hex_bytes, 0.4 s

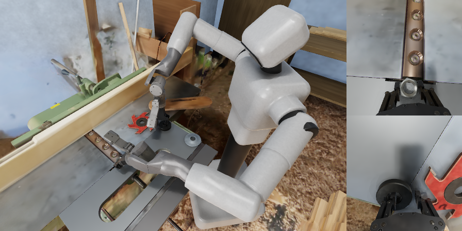R -66 741 650, 0 100 0, -98 0 21, 38. L -240 722 418, -57 74 36, 53 0 85, 35. Camera 758, 0 72 69, 100 0 0

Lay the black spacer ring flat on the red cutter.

8137FA7F58047F57F5FFF8047FF7FF800800800FFF
